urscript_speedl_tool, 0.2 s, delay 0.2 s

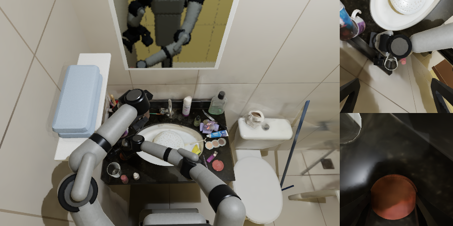R -233 1180 397, -24 95 -17, -59 0 81, 50. L -139 785 402, 2 100 0, 74 -1 -67, 89. Camera 1196, 1 87 49, 100 -1 0

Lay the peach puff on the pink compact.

speedl(in_tool([-0.048, -0.063, -0.100, 0.01, -0.01, -0.29]), a=5) # right
rq_move(129) # right
speedl(in_tool([0.000, 0.000, 0.000, 0.00, 0.00, 0.00]), a=5) # left
rq_move(3) # left
